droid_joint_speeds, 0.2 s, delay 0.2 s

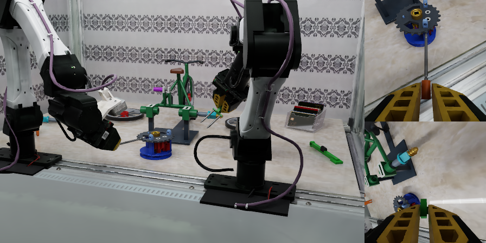R joints 17 52 42 -51 -18 43, 201 -192 142, 36 42 -83, -27 -81 -53, 8. L joints -118 91 47 -49 -49 -88, 6 39 73, 69 -32 -65, -47 -88 -7, 10. Camera -865 -412 398, 92 29 -27, 30 -95 1

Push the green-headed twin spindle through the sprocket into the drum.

[1.05, -0.20, -0.28, 0.61, 0.48, -0.57, 1.00, 0.00, 0.00, 0.00, 0.00, 0.00, 0.00, 1.00]
